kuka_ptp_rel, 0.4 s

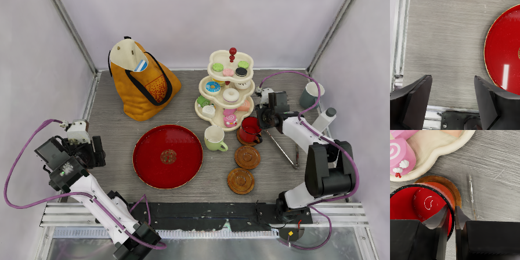R joints 7 87 52 -16 -5 -7, 364 -247 87, 61 16 -77, 26 -96 1, 6. L joints 48 38 52 -63 31 31, 162 379 213, 76 7 -65, 10 -100 0, 60. Camera -176 13 961, 50 2 -87, 1 -100 -2

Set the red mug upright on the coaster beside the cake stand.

R: PTP_REL {A1 0.21, A2 -0.09, A3 0.11, A4 -0.21, A5 0.23, A6 0.14}
R: GRIP(36.3)
L: GRIP(60.2)
